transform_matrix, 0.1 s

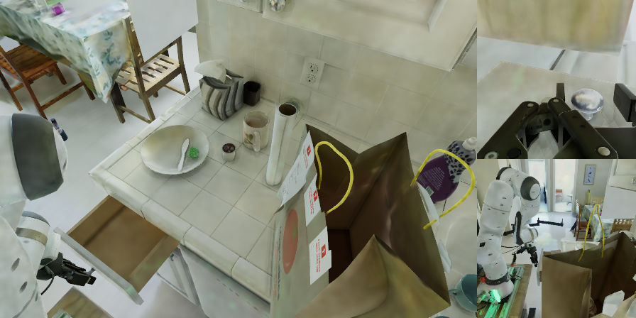R 177 270 -142, 29 -31 -91, 3 95 -31, 54. Camera 138 -263 756, 55 33 -76, 52 -85 1
matrix: -0.958 0.030 0.286 0.177 -0.063 0.949 -0.310 0.270 -0.280 -0.315 -0.907 -0.142; gripper: 0.054

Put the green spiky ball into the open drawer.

matrix: -0.968 0.032 0.248 0.176 -0.047 0.951 -0.307 0.274 -0.245 -0.309 -0.919 -0.131; gripper: 0.055
